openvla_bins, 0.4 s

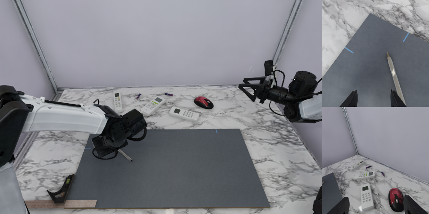R 320 -89 781, -82 -37 44, 56 -39 73, 68. L -196 138 739, -37 28 88, 83 -33 45, 40. Camera 656, -1 -76 -65

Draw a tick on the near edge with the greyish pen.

128 128 128 128 128 128 183 141 121 142 149 109 123 107
